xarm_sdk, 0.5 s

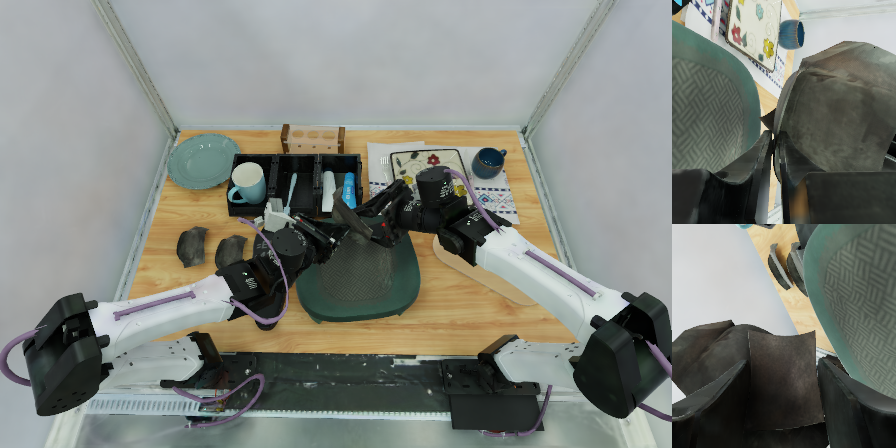R 270 -22 221, 45 71 -55, -43 -37 -83, 45. L 258 17 210, 85 -44 -30, 15 -34 93, 6. Camera -112 13 856, 51 2 -86, 2 -100 -1
right.set_servo_cartesian([269.8, -22.1, 221.3, -123.4, 7.8, -37.8])
right.set_gripper_position(454)
left.set_servo_cartesian([257.8, 16.9, 210.5, 107.6, -13.0, 58.5])
left.set_gripper_position(61)

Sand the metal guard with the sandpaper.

right.set_servo_cartesian([260.6, -54.3, 217.3, -119.9, -4.1, -35.0])
right.set_gripper_position(0)
left.set_servo_cartesian([272.9, 40.7, 216.7, 109.7, -15.2, 54.9])
left.set_gripper_position(0)
